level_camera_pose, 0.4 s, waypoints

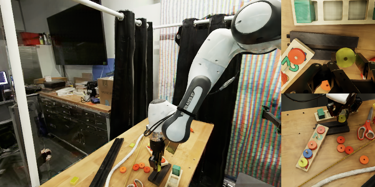R 69 520 568, 1 100 1, -51 1 -86, 35. Camera 597, -1 24 97, 100 3 0
R517630392501600501449501414035

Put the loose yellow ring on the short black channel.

R517630392501600500449500414000
